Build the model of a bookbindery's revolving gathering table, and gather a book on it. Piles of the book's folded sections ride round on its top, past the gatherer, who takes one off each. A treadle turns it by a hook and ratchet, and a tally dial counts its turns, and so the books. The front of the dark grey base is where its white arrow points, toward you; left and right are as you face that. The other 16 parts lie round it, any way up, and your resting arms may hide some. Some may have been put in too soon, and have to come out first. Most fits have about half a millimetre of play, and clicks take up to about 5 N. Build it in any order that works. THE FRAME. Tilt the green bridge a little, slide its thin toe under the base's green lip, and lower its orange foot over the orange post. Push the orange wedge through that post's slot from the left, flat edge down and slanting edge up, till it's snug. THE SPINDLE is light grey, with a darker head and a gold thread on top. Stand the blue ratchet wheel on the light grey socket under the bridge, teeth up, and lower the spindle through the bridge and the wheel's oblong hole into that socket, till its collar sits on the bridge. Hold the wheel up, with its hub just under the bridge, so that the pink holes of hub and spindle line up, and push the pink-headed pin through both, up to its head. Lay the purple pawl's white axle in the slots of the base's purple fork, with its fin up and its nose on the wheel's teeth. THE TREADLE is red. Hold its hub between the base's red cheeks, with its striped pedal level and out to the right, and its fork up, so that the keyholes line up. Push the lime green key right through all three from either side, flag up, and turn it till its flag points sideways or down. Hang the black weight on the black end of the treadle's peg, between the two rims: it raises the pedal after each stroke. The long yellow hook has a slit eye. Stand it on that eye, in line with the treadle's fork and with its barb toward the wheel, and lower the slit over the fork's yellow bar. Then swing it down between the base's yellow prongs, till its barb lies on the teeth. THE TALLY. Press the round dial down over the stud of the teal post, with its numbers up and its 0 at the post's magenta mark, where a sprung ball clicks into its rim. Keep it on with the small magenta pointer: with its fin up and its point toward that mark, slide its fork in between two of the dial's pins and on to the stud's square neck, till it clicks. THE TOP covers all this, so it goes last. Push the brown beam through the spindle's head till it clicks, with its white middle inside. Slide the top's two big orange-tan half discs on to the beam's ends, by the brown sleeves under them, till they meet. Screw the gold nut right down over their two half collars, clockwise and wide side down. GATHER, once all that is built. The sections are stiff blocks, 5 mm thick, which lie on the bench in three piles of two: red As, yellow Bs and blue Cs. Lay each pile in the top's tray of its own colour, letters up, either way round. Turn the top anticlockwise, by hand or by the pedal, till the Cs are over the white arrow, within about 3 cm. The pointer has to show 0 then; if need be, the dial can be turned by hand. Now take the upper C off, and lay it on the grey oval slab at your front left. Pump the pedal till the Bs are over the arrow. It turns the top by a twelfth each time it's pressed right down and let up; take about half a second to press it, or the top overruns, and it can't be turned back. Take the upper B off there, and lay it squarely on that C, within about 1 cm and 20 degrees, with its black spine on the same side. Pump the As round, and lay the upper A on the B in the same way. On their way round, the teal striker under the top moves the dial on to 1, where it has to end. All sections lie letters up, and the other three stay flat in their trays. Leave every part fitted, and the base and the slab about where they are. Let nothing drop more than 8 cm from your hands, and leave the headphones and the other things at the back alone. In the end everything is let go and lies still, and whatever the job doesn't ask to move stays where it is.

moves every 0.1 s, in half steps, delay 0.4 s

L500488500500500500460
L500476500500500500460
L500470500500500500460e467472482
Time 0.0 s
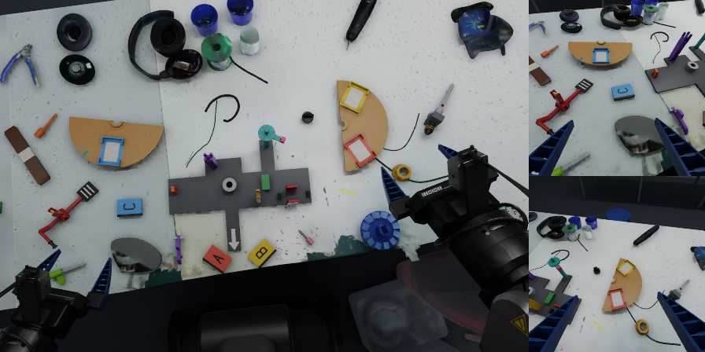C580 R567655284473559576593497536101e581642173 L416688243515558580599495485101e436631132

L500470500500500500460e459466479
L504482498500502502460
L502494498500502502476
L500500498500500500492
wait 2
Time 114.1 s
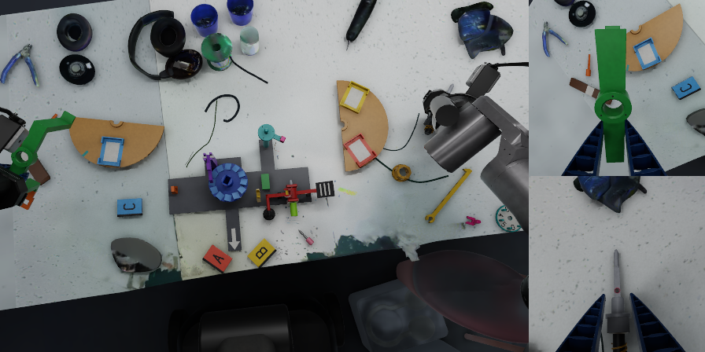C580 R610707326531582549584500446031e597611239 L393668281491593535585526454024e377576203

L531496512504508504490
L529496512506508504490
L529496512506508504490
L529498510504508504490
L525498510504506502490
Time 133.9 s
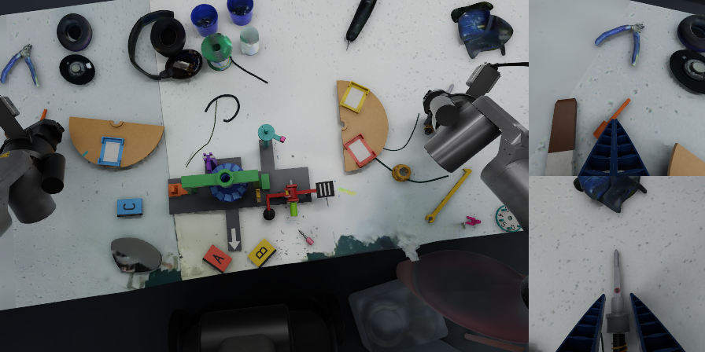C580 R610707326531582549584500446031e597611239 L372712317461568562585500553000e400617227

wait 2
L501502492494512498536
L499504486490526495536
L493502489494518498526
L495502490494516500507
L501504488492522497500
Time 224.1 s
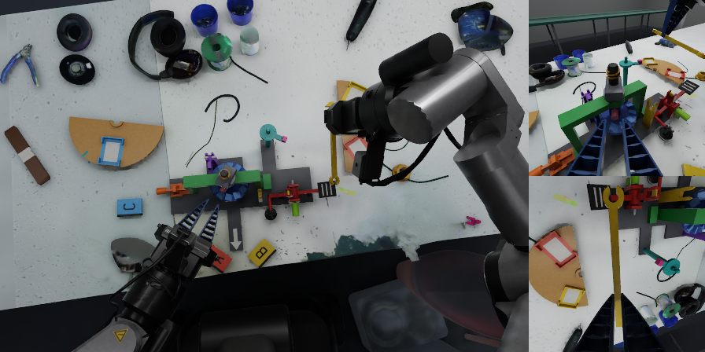C580 R533673306470594516405473485008e592617240 L479687269543530585589501454019e401638171

R450464464512476501494e483490517
R479484486506490500494e491496507
R492496497
R496498500
R496498500
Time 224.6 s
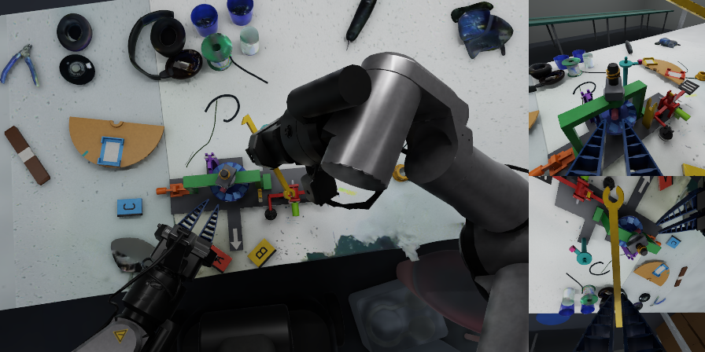C580 R503652293461590518421477443008e583613249 L479687269543530585589501454019e401638171

R496498502
R496498502
hold
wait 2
L506492504497498492500e500500504
L517470513488494469500e499502510
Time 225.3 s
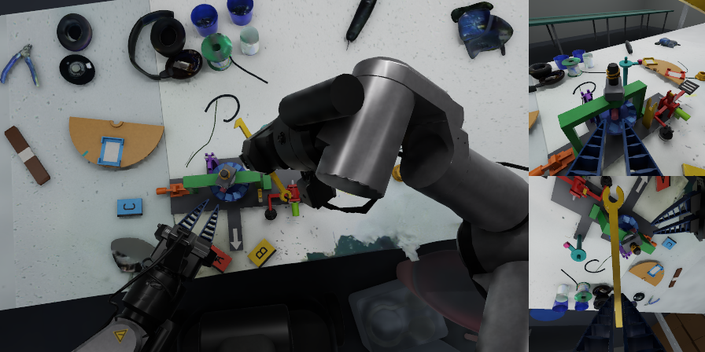C580 R500650291460590519424479439008e582612250 L479687269543530585589501454019e401638172

L532442524478490442500e499504518
L546414529472490424500e500504524
L556394528466492411500e500504526
L559384522465496409500e500504528
L553386514468500419500e500504526
L542402507475504436500e501502520
L526436504485504459500e501502514
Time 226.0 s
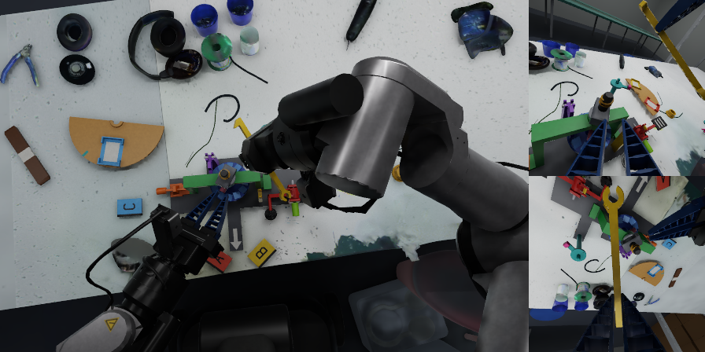C580 R500650291460590519424479439008e582612250 L486674273550525583580451466019e401638175

L510472503495502484500e502500506
L502492502
hold
hold
hold
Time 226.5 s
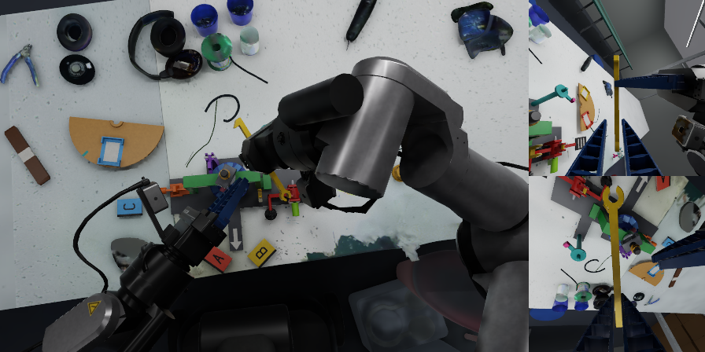C580 R500650291460590519424479439008e582612250 L497652275561512578540410483019e401639180

hold
L507500509
L513502517
L515504519500500502500
L513504517
L511504513
L509504513502500502500
